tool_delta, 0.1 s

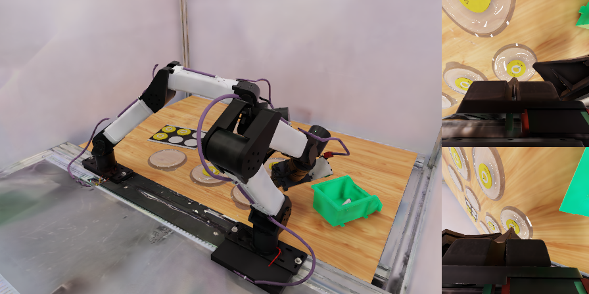R 161 561 790, -3 76 65, 29 63 -72, 0. L 102 551 819, 25 96 9, 55 -6 -83, 0. Camera 621, 0 49 87, 100 0 0

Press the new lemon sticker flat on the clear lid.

R492492505486496484501 L489502504482508478500
